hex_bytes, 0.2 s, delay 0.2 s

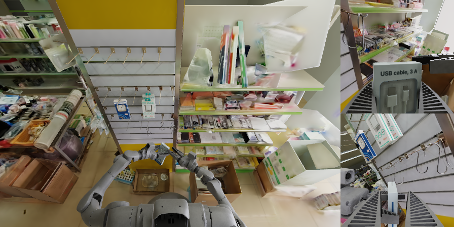R 11 1057 622, -75 4 67, 59 49 64, 54. L -41 1105 648, 74 49 46, 56 -9 -82, 89. Camera 2311, 0 72 70, 100 0 0

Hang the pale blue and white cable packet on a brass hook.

84789F6597F780A7FC43C8A67AE6FB87587A7E94F0
